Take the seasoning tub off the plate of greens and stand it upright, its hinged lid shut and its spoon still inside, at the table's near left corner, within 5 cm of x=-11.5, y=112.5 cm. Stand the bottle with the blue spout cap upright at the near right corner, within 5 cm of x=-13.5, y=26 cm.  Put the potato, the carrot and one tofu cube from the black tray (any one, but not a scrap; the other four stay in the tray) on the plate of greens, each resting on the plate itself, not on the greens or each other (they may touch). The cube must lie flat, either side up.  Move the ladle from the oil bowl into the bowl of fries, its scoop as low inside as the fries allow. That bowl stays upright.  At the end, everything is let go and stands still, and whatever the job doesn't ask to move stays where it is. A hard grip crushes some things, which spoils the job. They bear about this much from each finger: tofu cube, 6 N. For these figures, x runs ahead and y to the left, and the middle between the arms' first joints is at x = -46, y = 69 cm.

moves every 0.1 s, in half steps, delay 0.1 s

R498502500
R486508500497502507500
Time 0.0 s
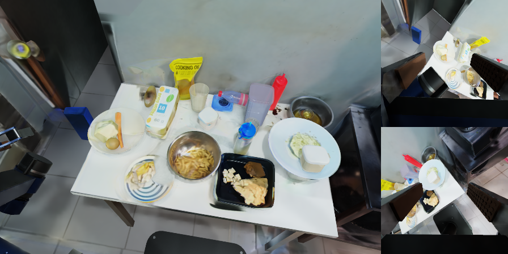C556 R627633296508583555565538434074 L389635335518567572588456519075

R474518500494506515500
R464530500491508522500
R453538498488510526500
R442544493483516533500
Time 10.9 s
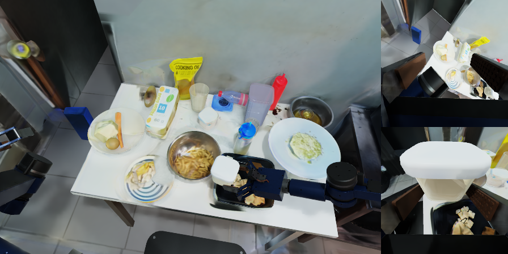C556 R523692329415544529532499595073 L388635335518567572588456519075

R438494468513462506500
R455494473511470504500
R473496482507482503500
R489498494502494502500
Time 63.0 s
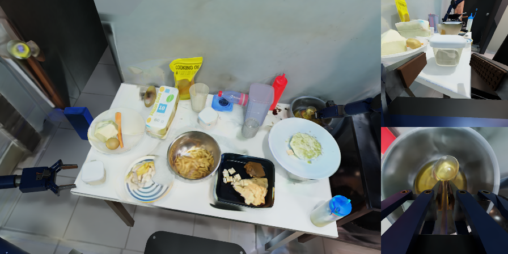C556 R640719413489588547599509508009 L391720344596520519519501402073

R502474489492504503500
R500476488492504503500
R502476489494504503500
R501486496
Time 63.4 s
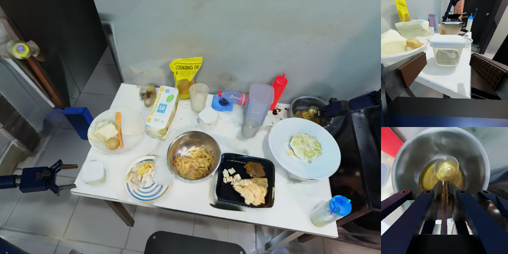C556 R641714411488590542599512504009 L391720344596520519519501402073

R502496500
hold
hold
R476484504500496500500
R413440512501488504500
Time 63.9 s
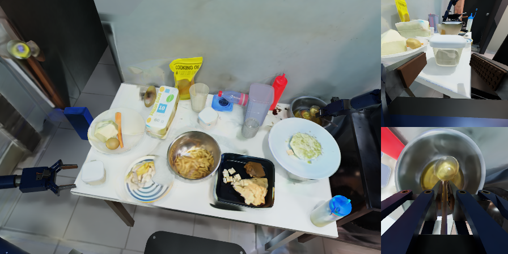C556 R639712411487590542599511505009 L391720344596520519519501402073

R342384516501476508500
R298340505503468508500
R288316482505464503500
R304316457506462497500
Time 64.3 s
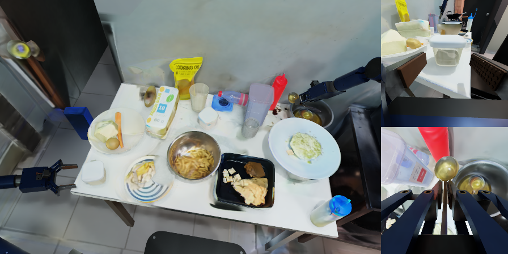C556 R599682410474589538595516526009 L391720344596520519519501402073

R339334446507468495500
R383372442507476493500
R435420464507486493500
R477468486504494497500
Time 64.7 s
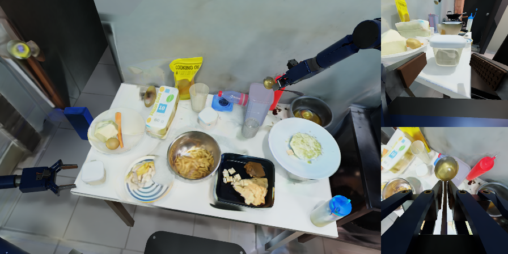C556 R573655399472588537589510544009 L391720344596520519519501402073

R496494499
hold
hold
hold
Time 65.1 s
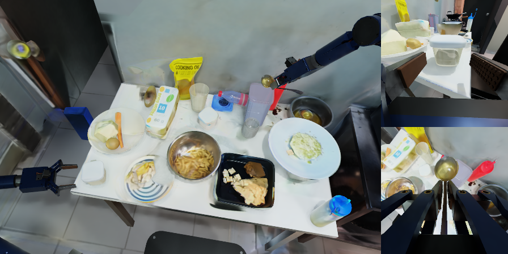C556 R573654399471588537589510545009 L391720344596520519519501402073

R481516497500498498500
R431560487499492494500
R369612467497482492500
R317650437495474495500
R288664405495470497500
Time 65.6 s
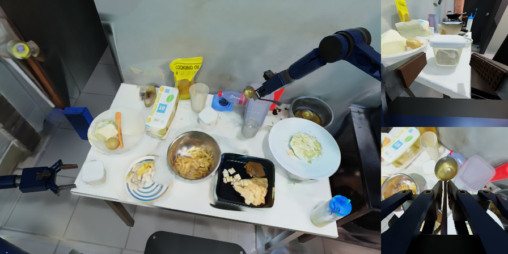C556 R548675393471590533584507554009 L391720344596520519519501402073

R279658374496468501500
R292638356495468505500
R334604365495474507500
R398562407497484505500
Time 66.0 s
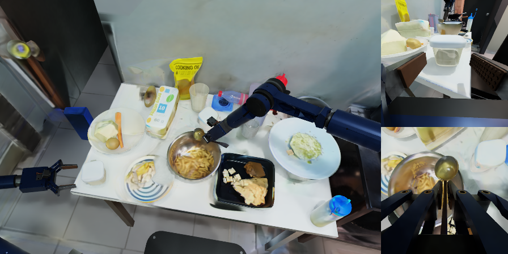C556 R505703366462590523570511571009 L391720344596520519519501402073

R461522460498494502500
R493504493
hold
hold
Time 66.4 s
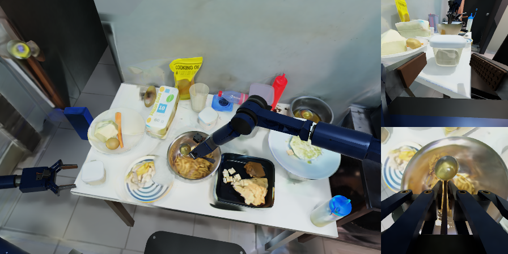C556 R501707360461589522568512573009 L391720344596520519519501402073

hold
R499530504
R500588510
R501602506
R500556498
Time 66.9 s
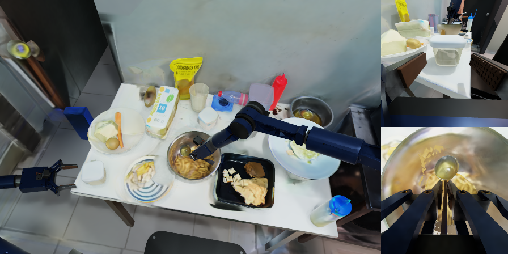C556 R501721362461589522568512572009 L391720344596520519519501402073

R499512496
hold
hold
hold
R500500500500500500522
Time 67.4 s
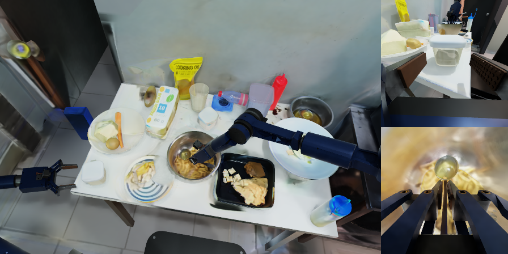C556 R501722362461589522568512572009 L391720344596520519519501402073

R500500498500500500522
R500500500500500500516
hold
hold
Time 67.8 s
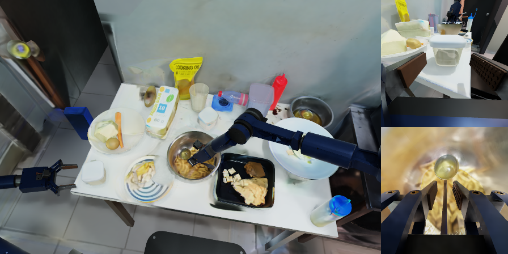C556 R501722363461589522568512572029 L391720344596520519519501402073

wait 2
R504488497
R509478494
R512474496
R512476496
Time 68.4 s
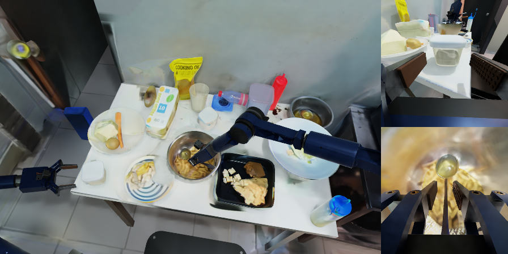C556 R502719361461589522568512572029 L391720344596520519519501402073

R512474496
R508484499
R504484501500500500512
R502476500500500500512
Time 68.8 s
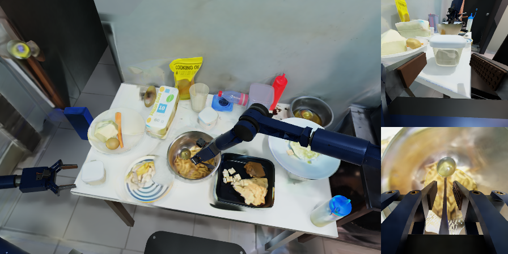C556 R504715360461589522568512572033 L391720344596520519519501402073

R502472502500500500508
R500472502
R500470500
R502474500
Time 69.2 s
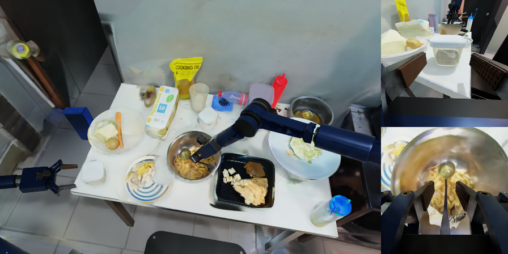C556 R504708360461589521568512572040 L391720344596520519519501402073

R502474502500500500512
R502474500500500500512
R502472500500500500508
R502470500
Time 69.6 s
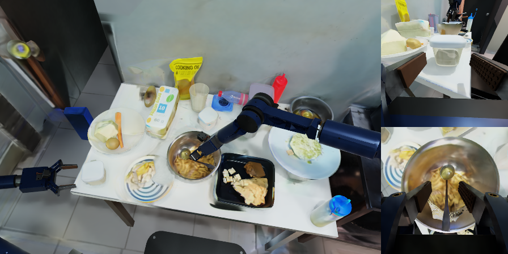C556 R504703360461590521568512572050 L391720344596520519519501402073

R500472502
R500474502
R500486500
hold
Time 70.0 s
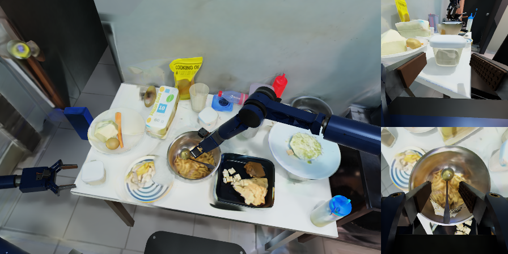C556 R504698360461590521568512572050 L391720344596520519519501402073

hold
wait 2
L496498513496492499500
L483496543486474498500
L461492573473452498500
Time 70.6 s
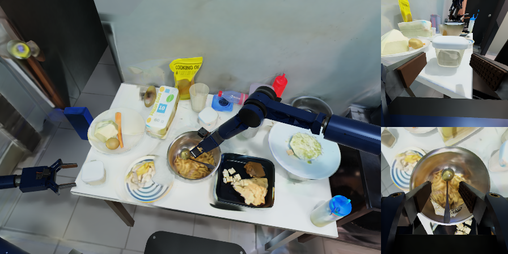C556 R504698360461590521568512572050 L390719349594521526528496404073

L437490587465438498500
L426492581463436494500
L427494563468444493500
L449496535481466495500
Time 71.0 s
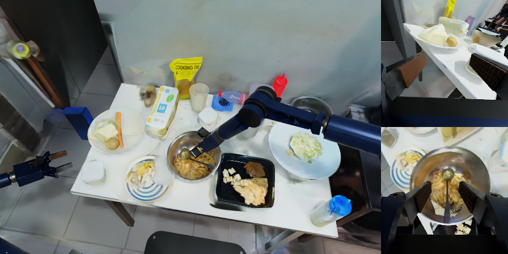C556 R504698360461590521568512572050 L376718366575529559566471431073

L479500510494488499500
L496500501
hold
hold
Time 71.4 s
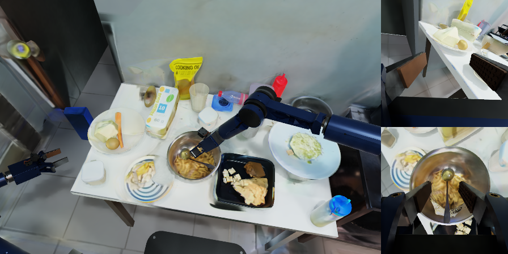C556 R504698360461590521568512572050 L373718367572530562569468435073

hold
L501498504500498498500
L505492517499494492500
L511484533498490486500
L516478546497486480500
L520468562497482472500
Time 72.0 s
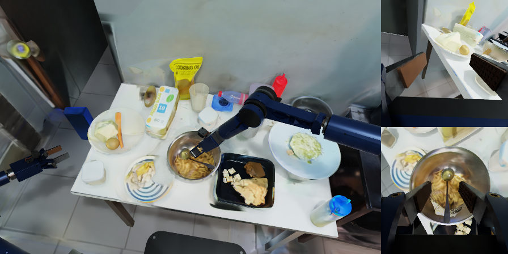C556 R504698360461590521568512572050 L374715374570525567571461441073

L522460573498480466500
L522452584497478458500
L521446590496474452500
L520440594495474446500
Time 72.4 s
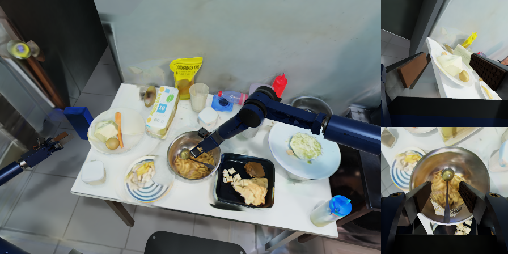C556 R504698360461590521568512572050 L378705391561506579564438455073

L516432597494474440500
L508428600495476436500
L504426597498476429500
L499428591500476425500
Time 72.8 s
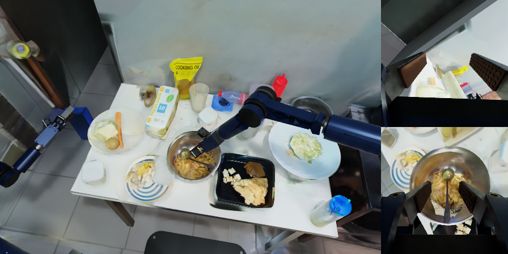C556 R504698360461590521568512572050 L379689413542483589533412468073

L492432586499480421500
L487434581500482417500
L484442574502484415500
L481450566504486414500
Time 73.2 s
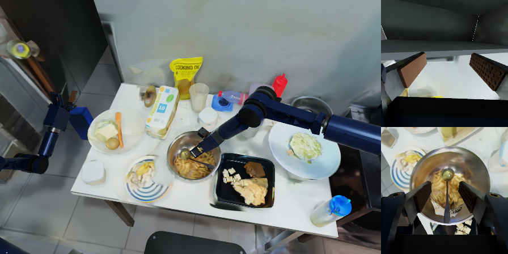C556 R504698360461590521568512572050 L375675430511466593478408469073

L481460558508486412500
L483472547510488413500
L488486540510490413500
L489496532513490417500
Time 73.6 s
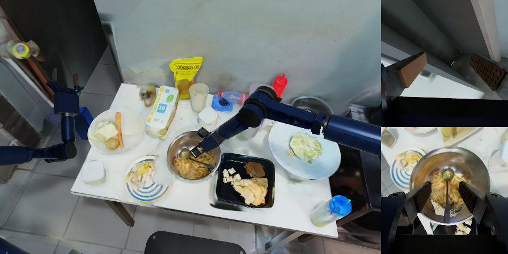C556 R504698360461590521568512572050 L370669441477463590429443459073

L498506525515490417500
L507516517515490420500
L510522513514488425500
L521528507514488427500
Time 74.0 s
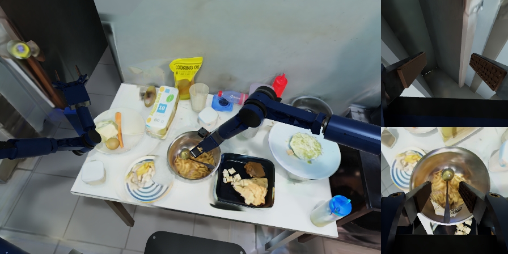C556 R504698360461590521568512572050 L369673445450476583414499448073

L528532499515488433500
L534536496516488437500
L537538492513488443500
L543536489512486447500
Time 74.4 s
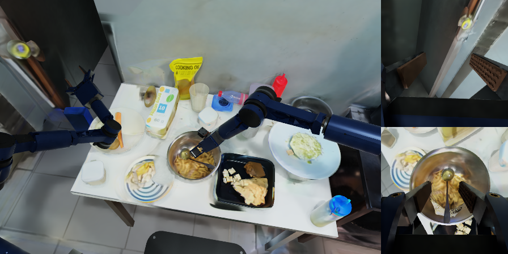C556 R504698360461590521568512572050 L375680444435496576431544443073

L542534487513488453500
L542530487510490460500
L540526487506490464500
L537522488507490470500
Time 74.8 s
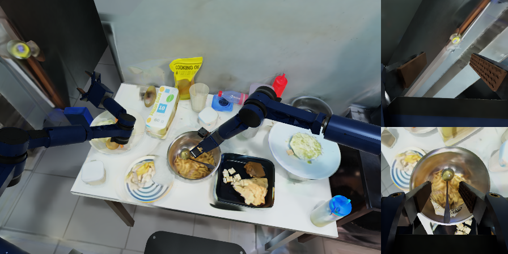C556 R504698360461590521568512572050 L384688441429512569455568442073

L528518487506492477500
L523514490504496485500
L513508496501498492500
L506502499
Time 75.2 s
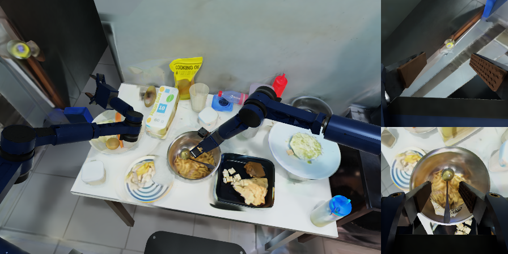C556 R504698360461590521568512572050 L388691439428519567466574442073

hold
hold
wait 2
L498504500500498498500
L492512499500496490500
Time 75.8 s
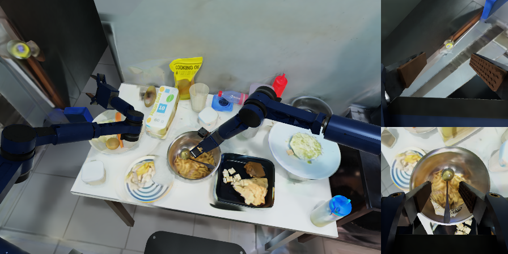C556 R504698360461590521568512572050 L388691439428520566467574442073

L488520498503494479500
L481528497501488471500
L479538495502484463500
L482542491505482457500
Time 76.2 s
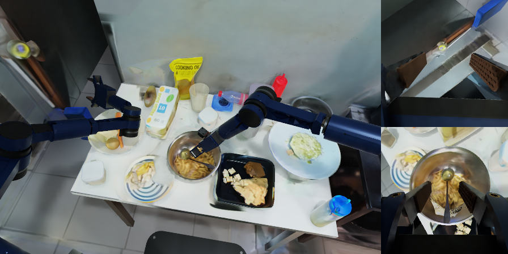C556 R504698360461590521568512572050 L385698437428534561489580441073

L488546486504478451500
L495546481503472447500
L506546477504468440500
L517544471506464438500
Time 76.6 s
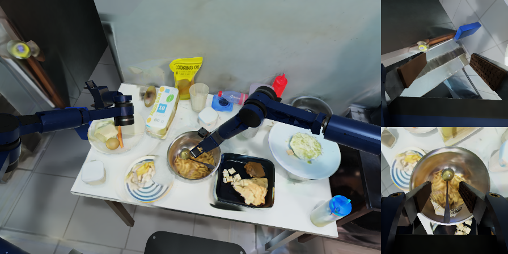C556 R504698360461590521568512572050 L385709433437561548535577447073

L527536467506462438500
L541528467504460440500
L551520465502458441500
L559510466503458443500
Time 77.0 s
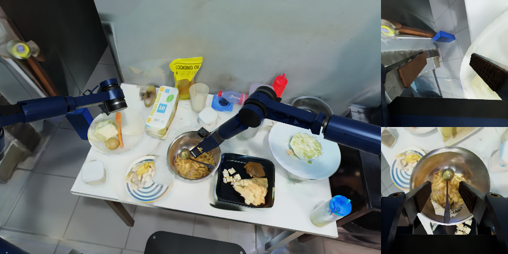C556 R504698360461590521568512572050 L394716425459585534580551468073

L562500470501458447500
L560494472498460452500
L561488474497464458500
L555484479498468464500
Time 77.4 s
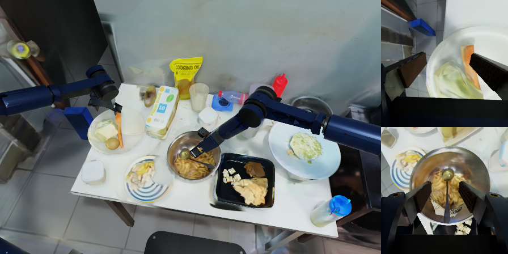C556 R504698360461590521568512572050 L408716418484596525598517497073

L544484485497476470500
L531486489496482478500
L517492495498490490500
L506496499
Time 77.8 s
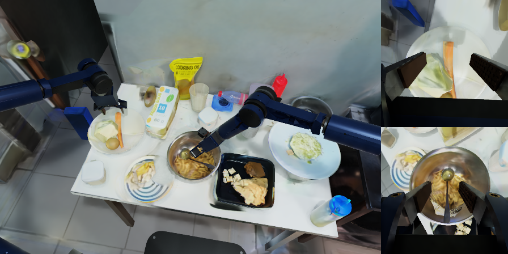C556 R504698360461590521568512572050 L415713416497598522599501511073

hold
hold
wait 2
L499512504500498500492
L498522511500498500492
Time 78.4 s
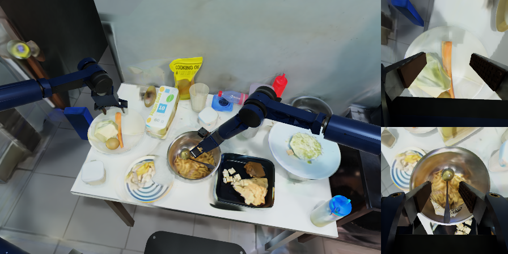C556 R504698360461590521568512572050 L416713417497598522599500511072

L498524511500498500484
L498524512500498500484
L498526512500500500484
L497518507500500500488
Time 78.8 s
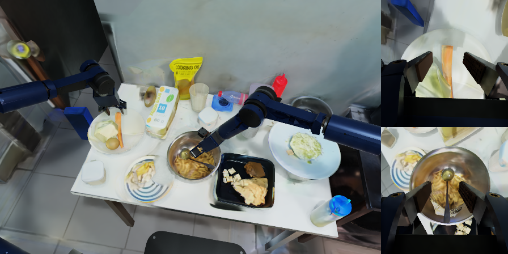C556 R504698360461590521568512572050 L415719419497597522599500512049

L498518502500500500493
L501524506
L499528506
L499528504
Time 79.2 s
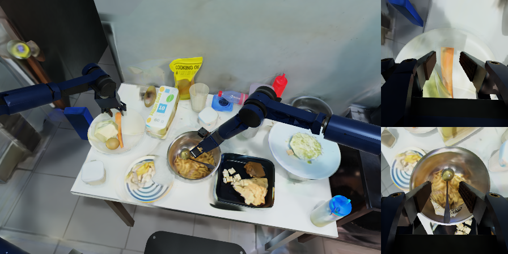C556 R504698360461590521568512572050 L415723421497597522599500513043

L500522502
L500514502
L500512502
L500508500500500500492
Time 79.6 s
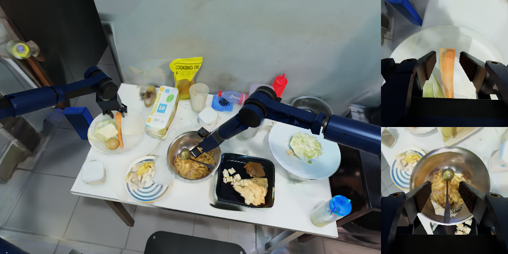C556 R504698360461590521568512572050 L415727421497597522599500513043

L500502500500500500492
L500500500500500500484
L500500500500500500484
L500500500500500500484
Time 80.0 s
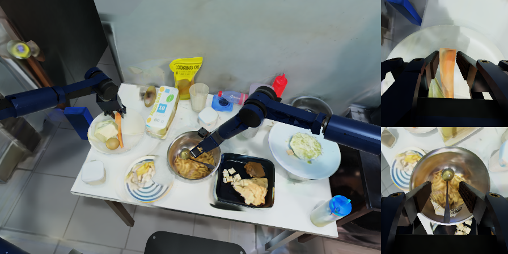C556 R504698360461590521568512572050 L415727421497597522599500513029

L500500500500500500484
L500500500500500500492
L500500500500500500492
L511496502500500500492
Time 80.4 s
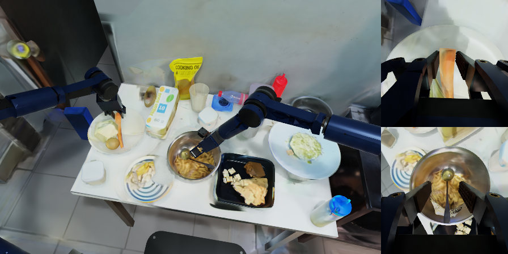C556 R504698360461590521568512572050 L415727421497597522599500513029

L521490505
L525488506
L519492505
L511486502
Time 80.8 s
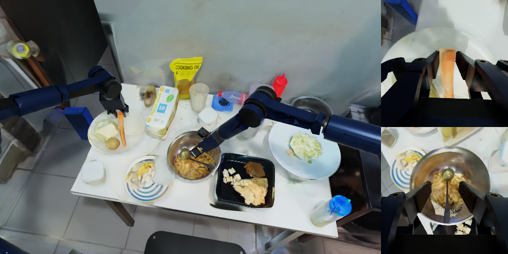C556 R504698360461590521568512572050 L419726422497597522599500512029

L504476501
L504470501
L504472501
L504472501
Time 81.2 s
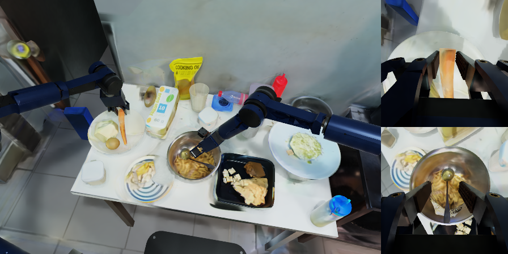C556 R504698360461590521568512572050 L420721422497597522599500512029

L502472502
L502472502
L502472502
L502484502
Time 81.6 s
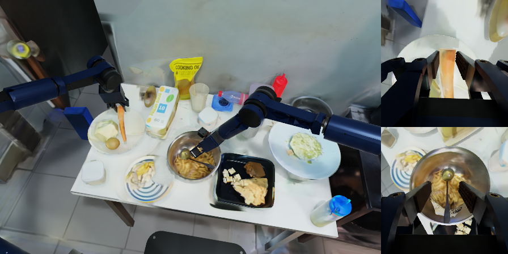C556 R504698360461590521568512572050 L420715422497597522599500512029

L500496502
hold
hold
R500498498502500498500
R497490492503504495500
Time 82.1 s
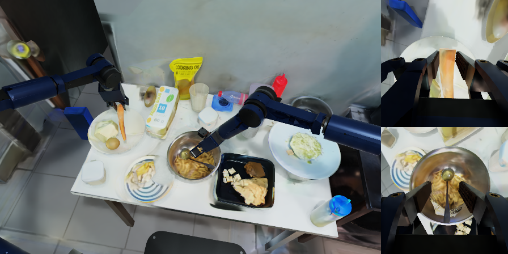C556 R505698360462590522568512572050 L421714423497597522599500512029

R494478487507508493500
R493468485513510490500
R492460487516512489500
R490452491521514490500
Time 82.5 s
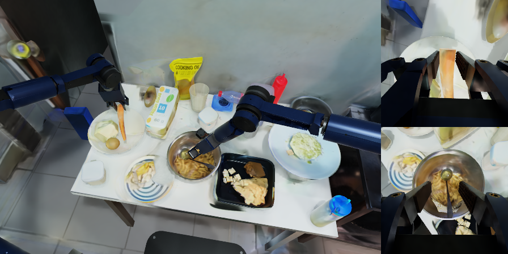C556 R504692358470590532575502566050 L421714423497597522599500512029

R491448495523514494500
R492450501522512496500
R490458502518510499500
R492472501512506500500
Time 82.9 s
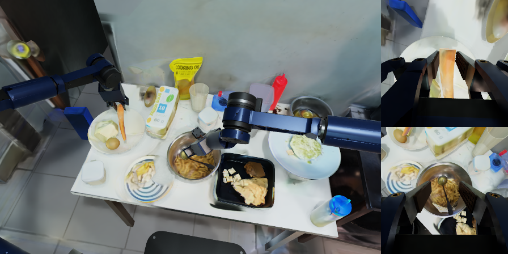C556 R502682357476585548582491557050 L421714423497597522599500512029

R498490500
hold
hold
hold
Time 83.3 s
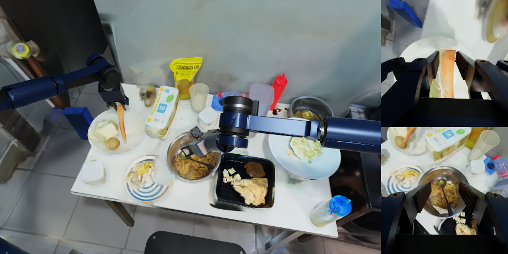C556 R502681357477584549582489557050 L421714423497597522599500512029

hold
L543472477496500499490
L623412421489502498490
L664366376490504500490
L619386395494504503490
L546450460
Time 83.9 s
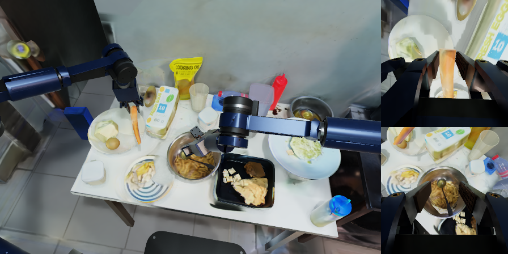C556 R502681357477584550582489557050 L446693402497599515599501512029

L509488492
hold
hold
hold
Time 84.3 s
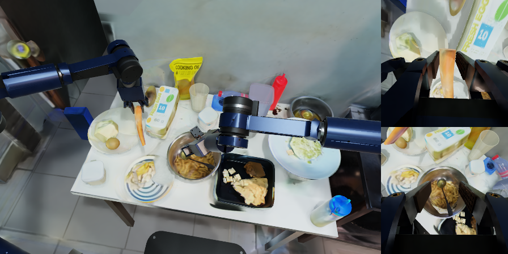C556 R502681357477584550582489557050 L447691401497599516599501511029

L508500499
L529502491500494498490
L555506479501488494490
L576508469501486494490
L590508459501482492490
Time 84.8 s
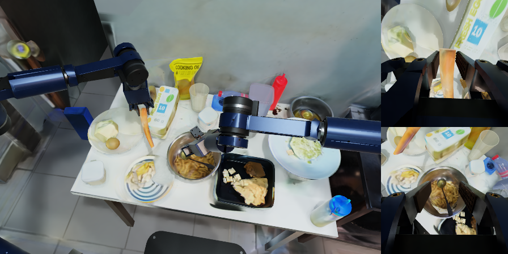C556 R502681357477584550582489557050 L457693397498599515598499520029

L601508451501480492490
L602508445501480492490
L600508441500480490490
L588508443501482492490
